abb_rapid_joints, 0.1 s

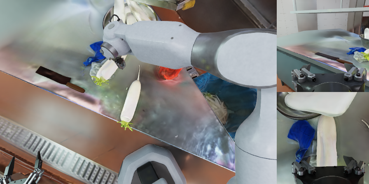R joints -122 -73 68 72 -136 6 40, 672 -115 117, 33 9 -94, -83 -44 -34, 89. L joints 99 -62 -73 -135 -41 35 22, 420 330 197, 93 -26 -27, -27 -96 1, 90. Camera 282 -60 770, 27 -14 -95, -47 -88 0
T_ROB_R: MoveAbsJ [-122.5,-73.4,67.9,72.1,-136.4,5.6,40.3], vmax, fine, tool0;
T_ROB_R: g_MoveTo 88.8;
T_ROB_L: MoveAbsJ [98.8,-61.9,-72.7,-134.9,-41.1,35.0,21.9], vmax, fine, tool0;
T_ROB_L: g_MoveTo 89.8;

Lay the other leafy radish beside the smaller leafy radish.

T_ROB_R: MoveAbsJ [-124.1,-72.5,70.2,71.2,-138.1,6.5,41.0], vmax, fine, tool0;
T_ROB_R: g_MoveTo 89.7;
